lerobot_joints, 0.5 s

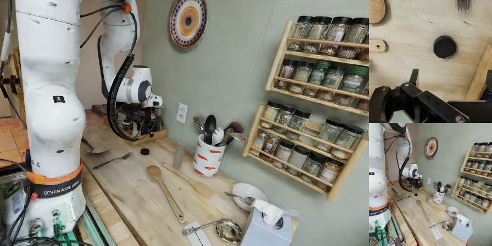R joints -5 1 29 -154 -16 168 28, 421 197 126, 20 4 -98, -17 98 0, 88. Camera -96 -520 570, 69 62 -37, 71 -68 18
{"j1.pos": -5.0, "j2.pos": 0.8, "j3.pos": 28.8, "j4.pos": -153.8, "j5.pos": -16.3, "j6.pos": 167.5, "j7.pos": 27.8, "grip.pos": 100}

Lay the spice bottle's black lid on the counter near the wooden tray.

{"done": true}
